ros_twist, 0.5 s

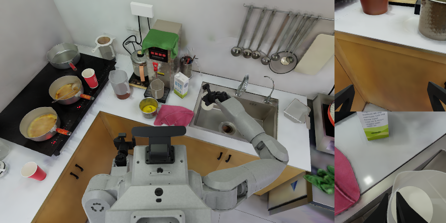R 703 -294 335, 56 39 -74, 56 -83 -2, 10. L 451 244 274, 93 1 -36, 1 -100 0, 90. Camera -164 -28 1492, 55 0 -83, -2 -100 -1

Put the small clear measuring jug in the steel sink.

right_twist: {linear: {x: 0.035, y: -0.105, z: -0.083}, angular: {x: -0.02, y: 0.01, z: -0.11}}
right_gripper: {position: 0.000}
left_twist: {linear: {x: 0.000, y: 0.000, z: 0.000}, angular: {x: 0.00, y: 0.00, z: 0.00}}
left_gripper: {position: 0.089}
